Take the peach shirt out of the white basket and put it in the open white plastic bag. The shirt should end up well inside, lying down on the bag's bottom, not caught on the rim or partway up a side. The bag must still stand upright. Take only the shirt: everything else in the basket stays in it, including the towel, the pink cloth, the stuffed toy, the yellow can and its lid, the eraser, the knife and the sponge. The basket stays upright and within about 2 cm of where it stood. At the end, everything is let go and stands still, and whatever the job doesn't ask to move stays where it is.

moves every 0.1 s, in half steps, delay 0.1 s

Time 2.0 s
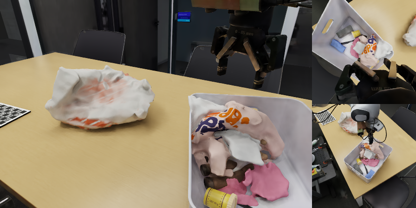C527 R546540353499600500445499584083e450443288

R507498499
R504500500
hold
hold
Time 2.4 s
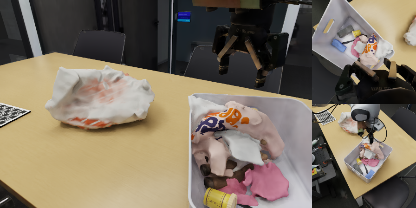C527 R547540353500600500446500584083e451444288

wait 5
R501522503
R504542505
R505568507
R502586508
R498568503
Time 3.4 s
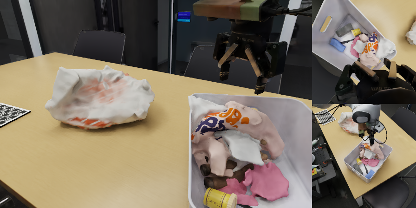C527 R548547354500600500446500584083e453446289

R496564500
R492554498
R490540497
R490538497
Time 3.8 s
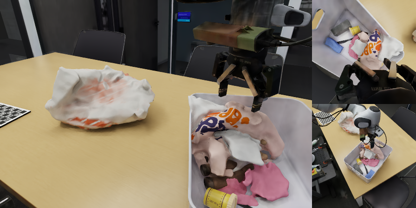C527 R549556355500600499446501584083e456448292

R491534495
R491530495
R490522494502502501460
R490512494502502501460
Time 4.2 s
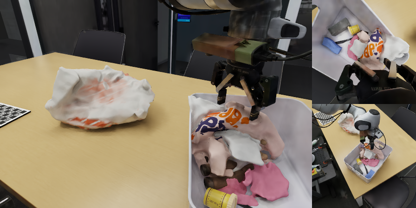C527 R549561355500600499446501584081e457449292

R490506494502502501460
R485510494501502503460
R482518492501502503460
R481526489500500504460
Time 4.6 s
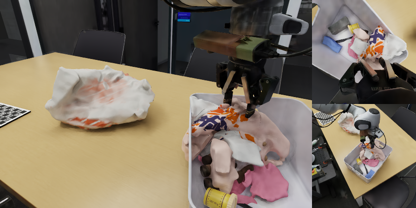C527 R550558356502600501446500584046e456449292

R479532488497500505460
R480532486497500505460
R480528486497500505460
R481524485497500505460
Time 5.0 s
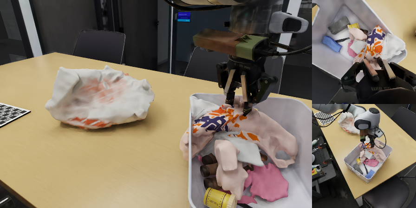C527 R550557356502600501446500584041e456449292

R481520485
R481516485497500505490
R481512485497500505490
R481508485497500505490
R479506484497500505490
R479502484497500505490
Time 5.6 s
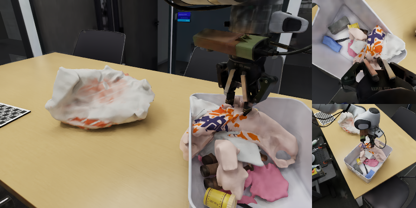C527 R550557357502600501446500584040e456449292

R479504484497500505490
R479508484496502507462
R479510481496502507465
R478510483496502507465
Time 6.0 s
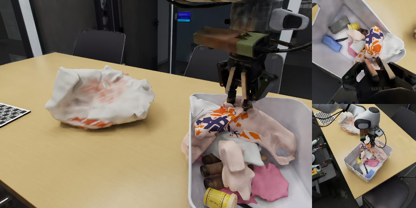C527 R550556357503600501446500584035e456448292

R478510483496500507465
R478510483496500507490
R479510484496500507490
R481510485497500505490
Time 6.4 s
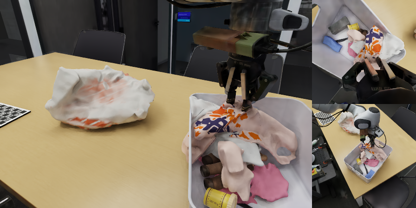C527 R550556356502600501446500584035e456448292

R483508486
R485508487
R485508487
R486508488
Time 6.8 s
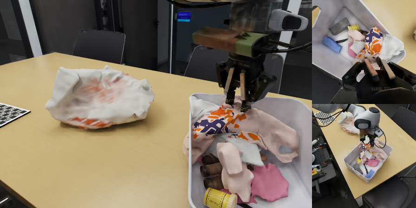C527 R549557356501600500446500584035e456448292

R488508489
R488508489
R488508489
R488508489
R488508489
R488508489
R488508489
R488508489
R488508489
R488508489
R488508489498500503515
R488506489498500503515
R488506489498500503516
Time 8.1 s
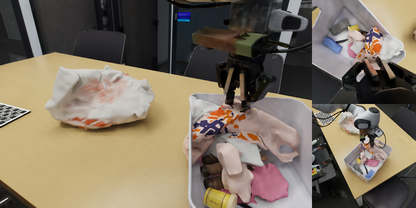C527 R549557355500600500446500584040e456448292

R492504493501500503510
R498496499503500499460
R501492503503500499460
R501492503503500499460
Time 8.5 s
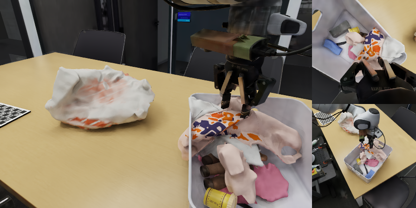C527 R548557354499600499447500585038e456448291

R501494503503500499462
R500498504503500499469
R501496505501498498470
R501494505501498498471
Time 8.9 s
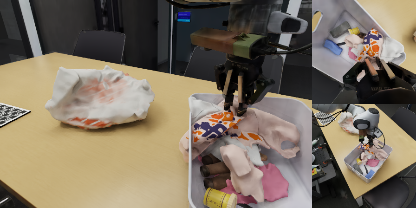C527 R547557354499600499447500585029e455448291

R503494506
R503494506
R503494506
R503494506
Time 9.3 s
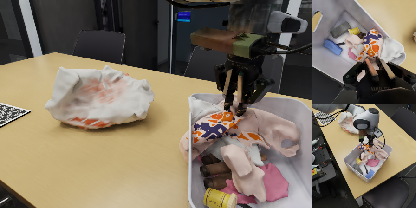C527 R547557354499600499447500585028e455448291

R503494506
R503494506
R503494506
R504496505
R504496505
R505496503
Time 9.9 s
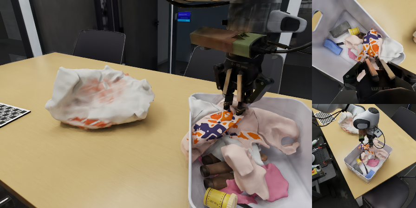C527 R547557354499600499446500584028e455447291

R505496503
R505498503
R506498501
R504498500
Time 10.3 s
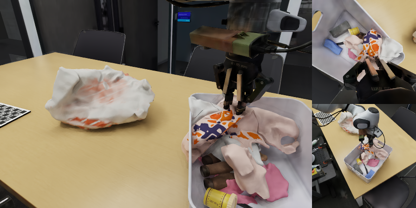C527 R547556354499600500446500584027e455447291

R504498500
hold
hold
hold
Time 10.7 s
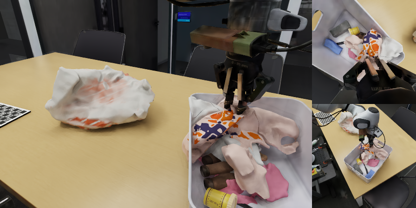C527 R548556355500600500446500584027e455447291

R500496500
R500490500
R500474500
R498460499
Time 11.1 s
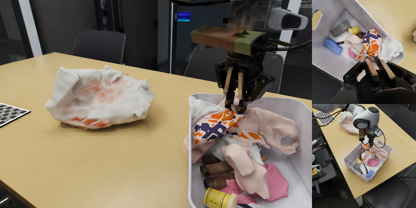C527 R548555355500600500446500584027e454447291

R497436498
R491420495
R485392494
R480370498497500505481
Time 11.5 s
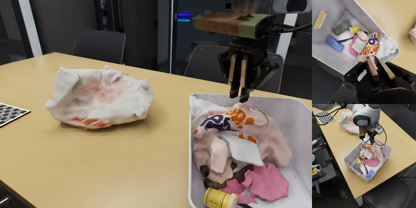C527 R549546356502600501446500584010e452445289

R466356508497500505490
R451354518497500505495
R500500500500500500500
R500500500
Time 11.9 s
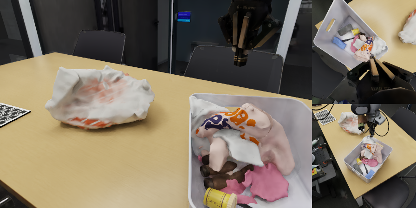C527 R546526358502600502445499583000e449443287

R507528492
R503516495
R503504499
hold
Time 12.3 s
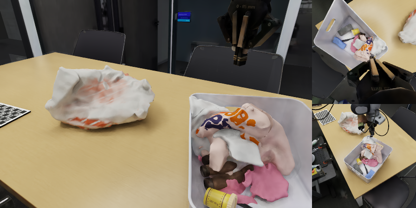C527 R547529357502600501445500584000e449443287

hold
R510520494497512501540
R518536492497524501540
R528550488495532501540
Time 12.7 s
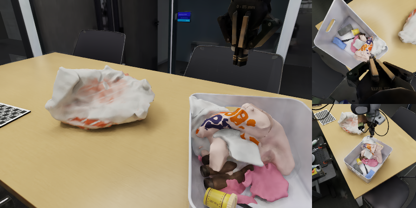C527 R547530357501600501448500586011e449443288

R530556487493534501540
R529552489494532499540
R524536495494524499540
R523526497494520499540
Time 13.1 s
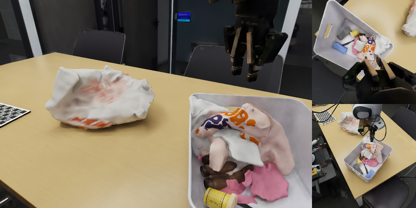C527 R550538355500600499462501592044e452445289

R520518497495518497540
R520518497495516497531
R518518496495516497523
R519520495494516499515
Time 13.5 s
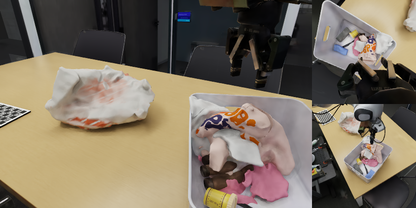C527 R551540354500600499468501595076e453446290

R521520496494516499507
R518518496494512499500
R514514499494508499500
R511508501495506497500
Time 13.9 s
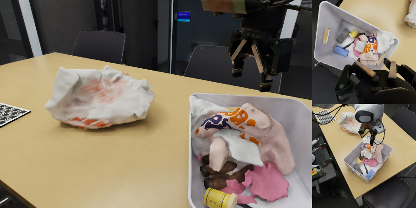C527 R553542354500600498473502596083e455447291

R509504500497504498500
R507502499497504498500
R507502499
R507504499
